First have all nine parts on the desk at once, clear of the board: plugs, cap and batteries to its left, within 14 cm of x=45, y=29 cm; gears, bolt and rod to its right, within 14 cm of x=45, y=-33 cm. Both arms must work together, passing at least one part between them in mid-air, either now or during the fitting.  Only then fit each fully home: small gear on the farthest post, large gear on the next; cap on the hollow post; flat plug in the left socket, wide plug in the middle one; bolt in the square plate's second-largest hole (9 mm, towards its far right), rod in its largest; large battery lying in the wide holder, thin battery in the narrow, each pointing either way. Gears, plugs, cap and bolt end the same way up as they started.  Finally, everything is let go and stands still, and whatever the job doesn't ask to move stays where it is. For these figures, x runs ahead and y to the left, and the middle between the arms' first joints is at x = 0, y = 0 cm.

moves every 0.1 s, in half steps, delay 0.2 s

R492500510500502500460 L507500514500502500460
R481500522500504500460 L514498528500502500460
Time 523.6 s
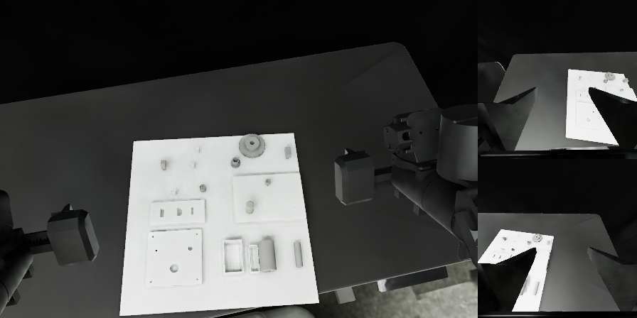C563 R550621315484564575598499521086 L431621289485564575598501518086

R460498549500506502460 L532498556498504500460
R446496568500510502476 L544496579496506499474
R437516580500512502500 L555496601496510499495
R432534583500512502500 L563496611496512499500
R449578564500510502500 L563516612494510499500
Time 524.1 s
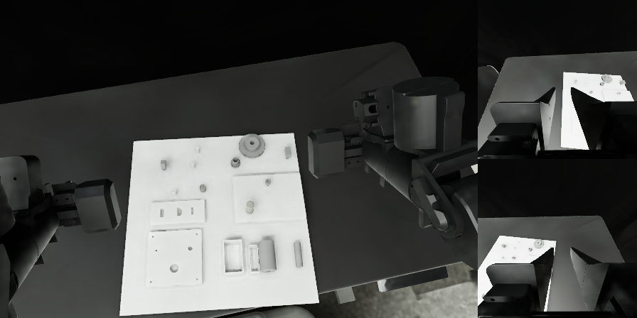C563 R540622328489564576599500515027 L440621304489566574599502513025

R466608544500506500500 L561532610496510499500
R477630528 L546574586496508499500
R480630524500502500500 L533600565498506500500
R483632521500504502500 L521624544
R485628523 L518630531
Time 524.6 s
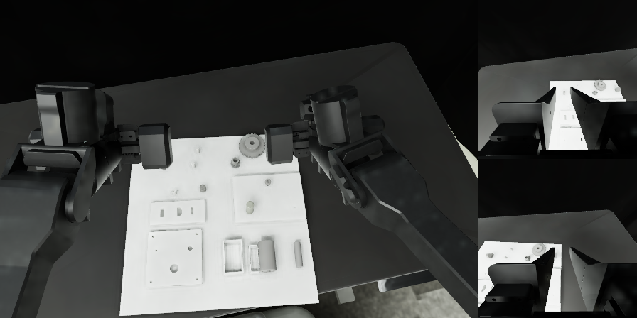C563 R531648339492565576599500511026 L453635327495569572600502505023

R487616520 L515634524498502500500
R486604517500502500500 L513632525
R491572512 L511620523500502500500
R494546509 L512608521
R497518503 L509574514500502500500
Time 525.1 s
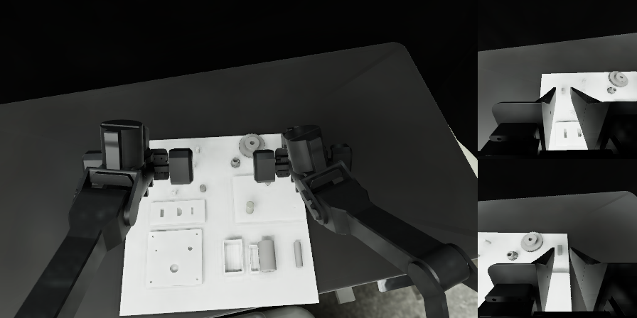C563 R528676343493565576600500508026 L456667334496570571600502504023

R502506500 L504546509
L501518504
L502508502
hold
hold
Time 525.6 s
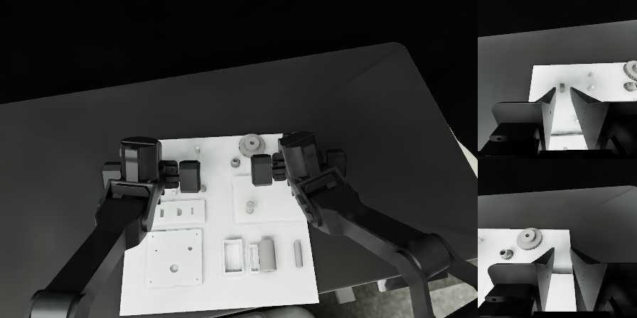C563 R528678343494565576600500508026 L457678335496570571600502504023

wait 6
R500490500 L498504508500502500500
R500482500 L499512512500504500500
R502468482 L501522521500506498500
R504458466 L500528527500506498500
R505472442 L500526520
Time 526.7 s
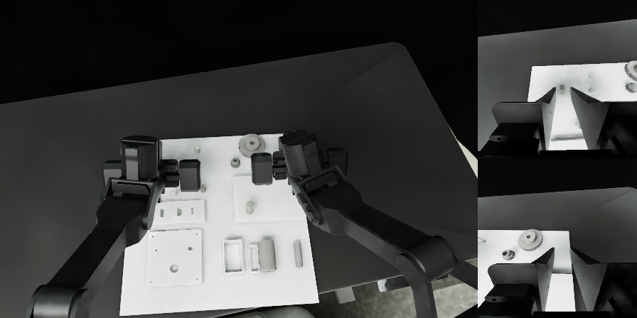C563 R528675342494565576600500508026 L458681338498570571600501502023

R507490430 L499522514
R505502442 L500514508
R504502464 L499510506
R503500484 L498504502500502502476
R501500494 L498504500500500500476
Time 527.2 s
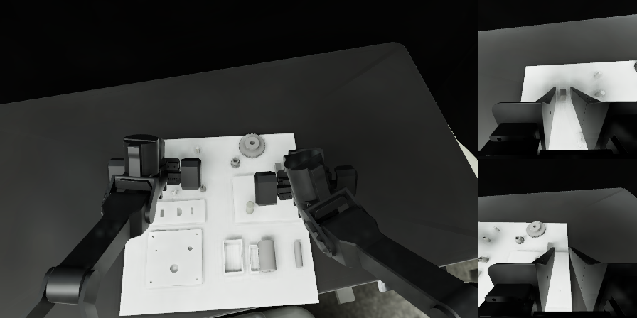C563 R529671329494565576600500508026 L458686341500570571600500500023

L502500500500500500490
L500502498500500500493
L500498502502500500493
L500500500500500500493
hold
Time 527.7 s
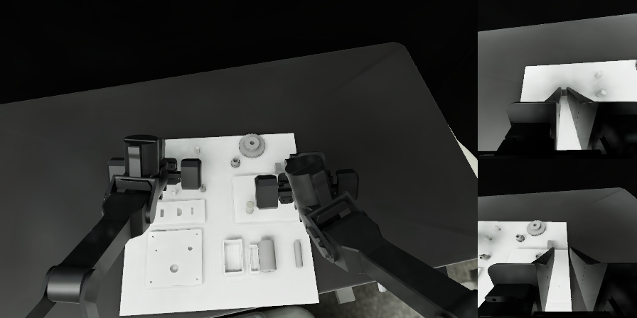C563 R529671328494565576600500508026 L458686341500570572600501499007

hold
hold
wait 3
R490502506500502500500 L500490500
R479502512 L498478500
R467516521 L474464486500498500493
